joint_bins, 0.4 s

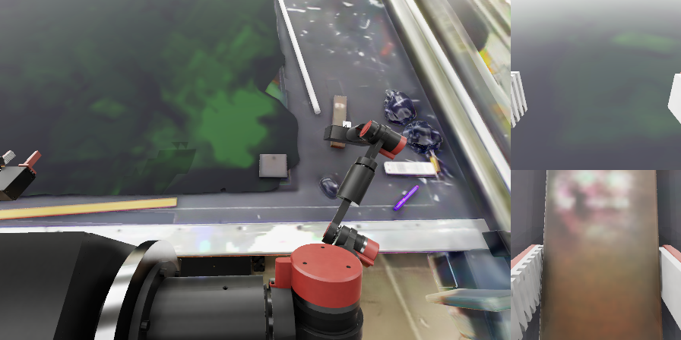R joints 125 -62 -67 -63 18 78 -19, 522 -631 17, 49 -11 -87, -22 -98 0, 52. L joints -51 -88 105 -141 29 34 -18, 397 413 142, 94 2 -33, 0 -100 -5, 70. Camera 36 -297 759, 43 -1 -90, -2 -100 0

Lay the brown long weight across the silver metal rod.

127 128 128 125 128 127 129 255 128 128 128 128 128 128 128 255
